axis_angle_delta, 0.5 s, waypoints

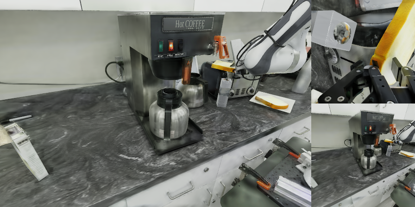R 502 -120 197, 70 -31 -65, 59 -26 76, 27. Camera 43 632 424, 75 -45 -48, -52 -86 -2

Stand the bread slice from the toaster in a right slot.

position: 1.5 -0.7 6.9; rotation: -0.91 0.14 0.38 0.4; gripper: 0.0
